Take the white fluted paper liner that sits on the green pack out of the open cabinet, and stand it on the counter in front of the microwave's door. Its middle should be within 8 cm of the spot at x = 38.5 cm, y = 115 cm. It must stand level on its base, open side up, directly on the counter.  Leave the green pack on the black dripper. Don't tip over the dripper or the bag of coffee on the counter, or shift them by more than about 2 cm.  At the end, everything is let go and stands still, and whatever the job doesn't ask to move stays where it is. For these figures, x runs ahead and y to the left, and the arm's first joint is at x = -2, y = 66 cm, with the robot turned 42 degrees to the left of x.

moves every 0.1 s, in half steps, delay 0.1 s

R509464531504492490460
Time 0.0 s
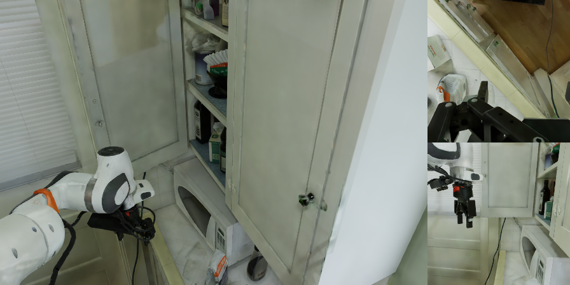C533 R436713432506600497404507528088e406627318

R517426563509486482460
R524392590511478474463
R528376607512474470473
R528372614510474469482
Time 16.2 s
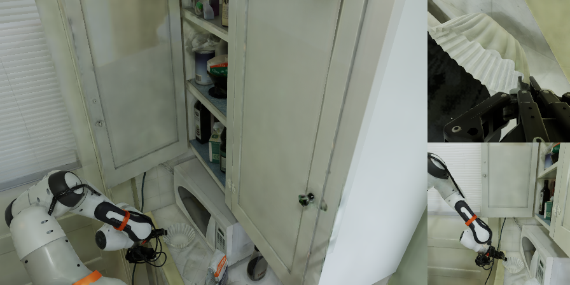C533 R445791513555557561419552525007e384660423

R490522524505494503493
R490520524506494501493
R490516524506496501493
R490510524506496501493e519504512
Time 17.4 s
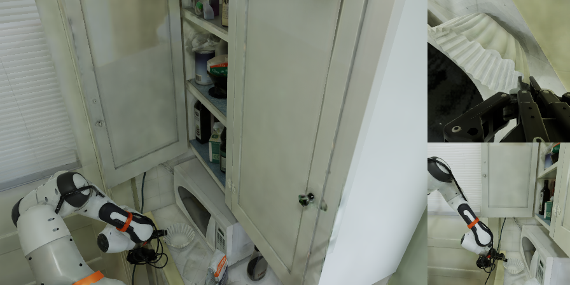C533 R444795517554556563418551525007e386662426

R499496497
R499496497
R502498497
R502498497
R503500495
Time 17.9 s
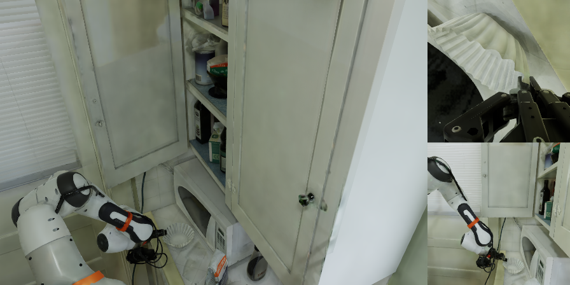C533 R444795517553556564417550525007e386662426

R501500494
R500500496
hold
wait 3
R500500500498500499524
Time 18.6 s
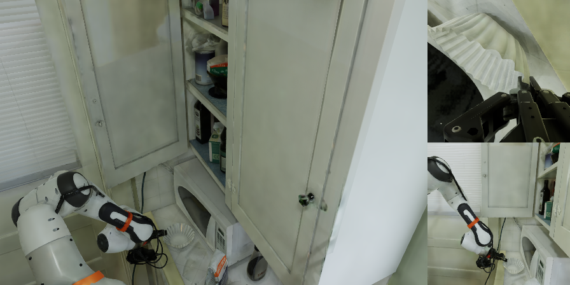C533 R444795516554556563417550525007e386662426

R500500500498500499524
R500500500498500499523
R500500500498500499515
R500500500500500500506
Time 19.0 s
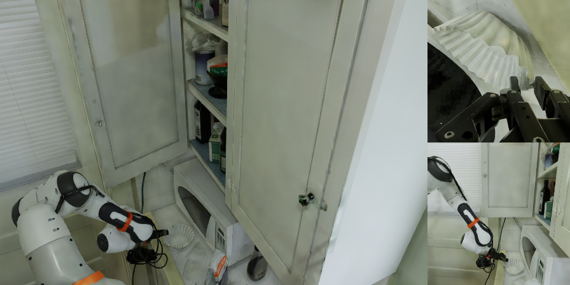C533 R444795516554556563417551525028e386662426

hold
hold
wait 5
R482480479500500500531
R466462460500500500531
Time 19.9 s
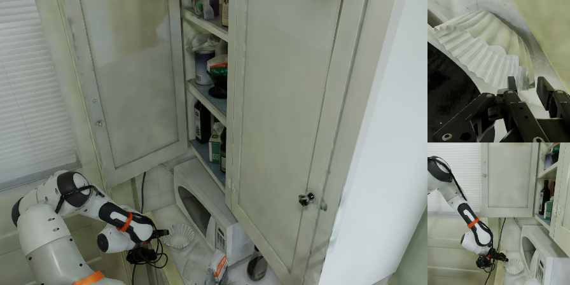C533 R444795516554556563417551525032e386661425

R452432441500500500540
R445406433501500498540
R447388429501500498537
R452382425501502498528
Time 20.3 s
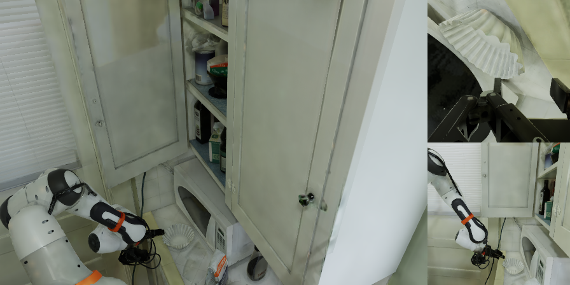C533 R436788510552557564417550524064e384653419

R472412443501502498519
R490444459501502498510
R506472475
R515488488
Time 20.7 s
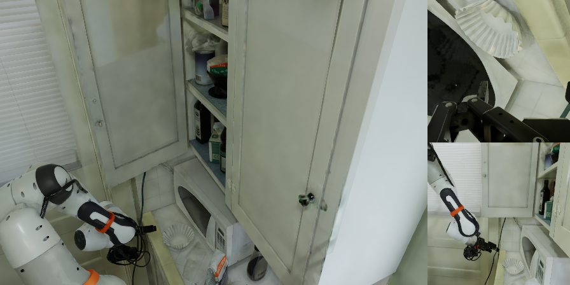C533 R430776503552557564416549524088e384641408

R514494497
R509494501
R506496501
R503496502
